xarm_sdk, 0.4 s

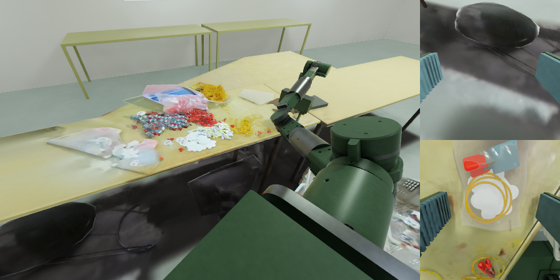R 394 -939 24, 0 1 -100, -100 3 0, 79. L 642 404 -206, 75 1 -66, 0 -100 -3, 86. Base. Head -45 42. Camera 121 -43 590, 53 -54 -66, -71 -71 1
right.set_servo_cartesian([393.9, -939.5, 23.8, 179.8, 0.3, -91.8])
right.set_gripper_position(777)
left.set_servo_cartesian([641.9, 404.0, -205.7, -177.8, -48.9, -1.9])
left.set_gripper_position(847)
base.move(0.0, 0.0, 0.0)
head.move(-45.4, 42.0)

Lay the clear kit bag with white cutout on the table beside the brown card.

right.set_servo_cartesian([392.5, -941.0, 90.5, 179.6, 0.0, -91.7])
right.set_gripper_position(779)
left.set_servo_cartesian([641.9, 404.0, -205.7, -177.8, -49.0, -1.9])
head.move(-45.3, 42.0)
